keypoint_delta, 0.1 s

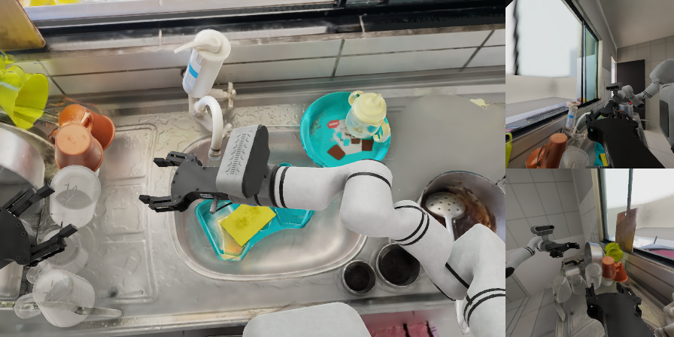R -152 668 220, -91 38 16, 23 14 96, 62. L -265 585 148, 81 -2 58, 58 -1 -81, 62. Camera 928, 0 94 34, 100 0 0

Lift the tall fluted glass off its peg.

R468503499500501500499499500 L494498490503498489509497493
